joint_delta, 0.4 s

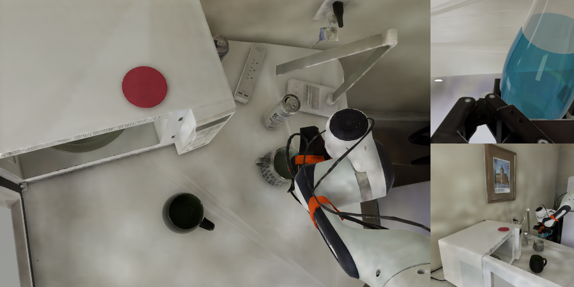R joints -31 36 9 -96 -48 131 106, 608 -369 137, -7 -49 -87, 99 -14 0, 66. Camera 454 196 982, 24 -23 -94, -6 -97 23

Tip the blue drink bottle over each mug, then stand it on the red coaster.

R500503501503498498503460
